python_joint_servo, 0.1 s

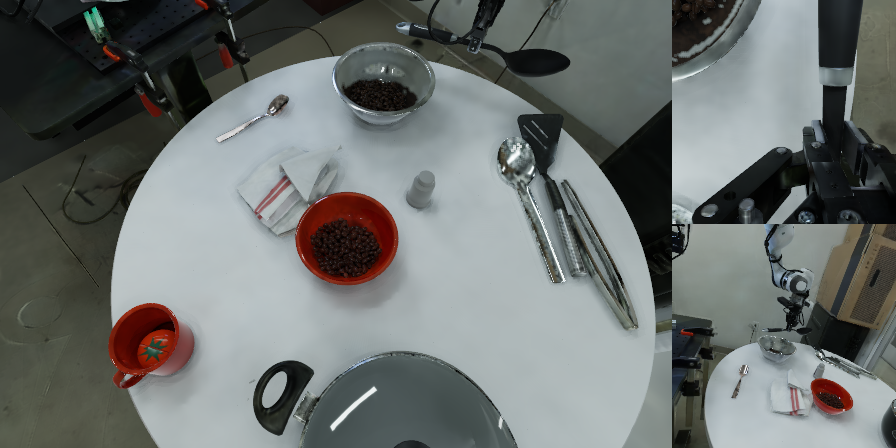R joints 30 53 1 -87 0 140 18, 595 372 103, -2 3 -100, -24 97 3, 15. Camera 812 -285 579, -30 34 -89, 75 67 0
arm.servo_j([0.531, 0.927, 0.021, -1.511, 0.008, 2.437, 0.311])
arm.gripper.move(0.015)

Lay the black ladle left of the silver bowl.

arm.servo_j([0.556, 1.016, -0.008, -1.435, -0.012, 2.449, 0.345])
arm.gripper.move(0.000)
